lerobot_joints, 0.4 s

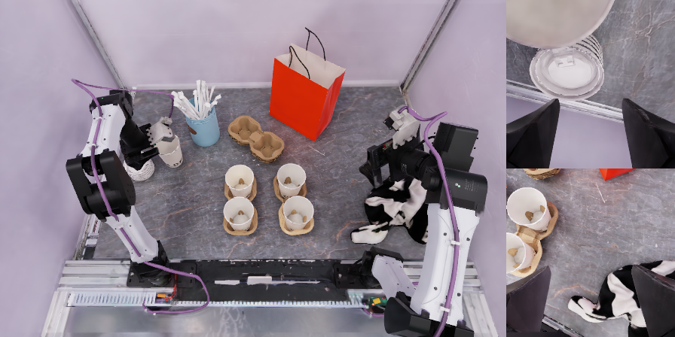R joints -15 53 76 -66 -35 -29, 218 -274 303, 72 40 -56, 50 -87 1, 85. L joints 13 107 93 -74 5 81, 338 405 120, 5 -8 -100, -92 -38 -1, 61. Camera -172 4 953, 49 3 -87, 1 -100 -3
{"right_j1.pos": -15.3, "right_j2.pos": 52.5, "right_j3.pos": 75.6, "right_j4.pos": -66.4, "right_j5.pos": -35.1, "right_j6.pos": -29.4, "right_grip.pos": 99, "left_j1.pos": 13.1, "left_j2.pos": 107.1, "left_j3.pos": 92.7, "left_j4.pos": -74.0, "left_j5.pos": 4.6, "left_j6.pos": 80.6, "left_grip.pos": 72}

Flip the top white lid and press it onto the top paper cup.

{"right_j1.pos": -15.3, "right_j2.pos": 52.5, "right_j3.pos": 75.6, "right_j4.pos": -66.4, "right_j5.pos": -35.1, "right_j6.pos": -29.4, "right_grip.pos": 100, "left_j1.pos": 14.5, "left_j2.pos": 112.0, "left_j3.pos": 94.5, "left_j4.pos": -72.1, "left_j5.pos": 2.7, "left_j6.pos": 84.1, "left_grip.pos": 72}
